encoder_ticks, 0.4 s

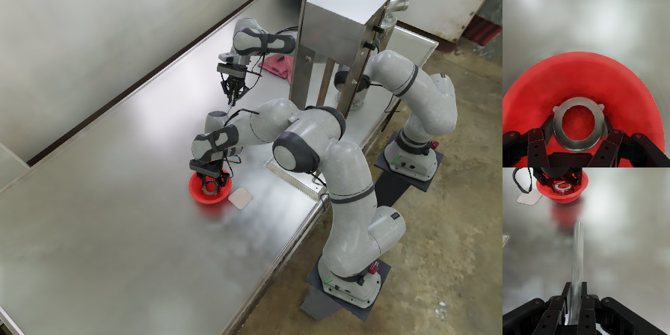R joints 22 60 -25 -53 56 99 -111, 738 -39 142, -12 55 -82, 98 21 0, 17. L joints -21 37 15 -108 19 133 -126, 592 311 21, -9 42 -91, 98 21 0, 67. Camera 86 706 1198, 31 -42 -85, -81 -58 -1
2298,2732,1769,1440,2689,3178,785,17,1810,2474,2216,821,2267,3562,614,67

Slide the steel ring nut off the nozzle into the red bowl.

2298,2732,1769,1440,2689,3178,785,0,1811,2474,2216,821,2267,3562,614,81
